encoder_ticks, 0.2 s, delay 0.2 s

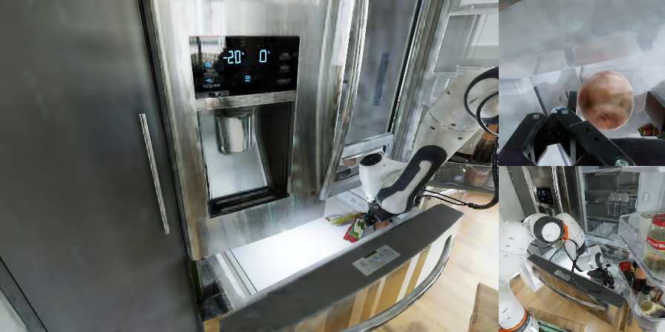R joints -28 40 -7 -115 -42 153 38, 459 -378 100, -16 -37 -92, 51 76 -39, 69. Camera 268 547 747, 65 -63 -43, -70 -71 -2
1730,2500,1973,738,1568,3783,2480,69

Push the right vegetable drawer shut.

1730,2422,1992,691,1590,3749,2463,68
